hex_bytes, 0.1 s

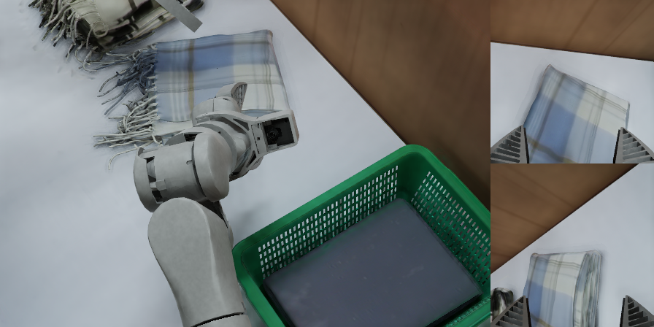R 4 910 623, 19 71 67, 25 63 -74, 87. L -99 937 853, 64 76 -9, 36 -41 -84, 86. Camera 1079, 0 85 52, 100 0 0

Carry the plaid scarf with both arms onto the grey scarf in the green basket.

7627D68AE7967A084948280D7B28467E076181948B
